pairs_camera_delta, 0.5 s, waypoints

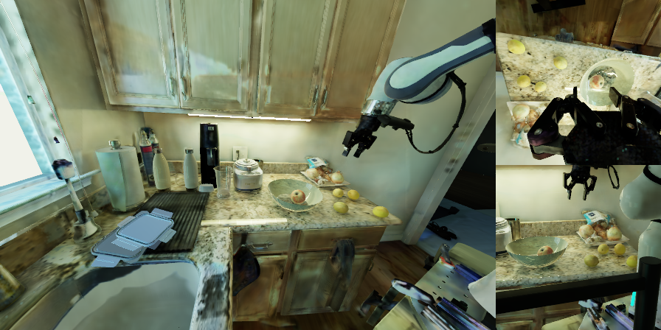R 456 -44 614, -19 88 43, -96 -7 -29, 64. Camera 473, 5 -94 -33

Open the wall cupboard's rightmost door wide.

position x=-6 y=-188 z=+38 rotation rx=+30.9 ry=+6.9 rz=+4.3 grip=-20
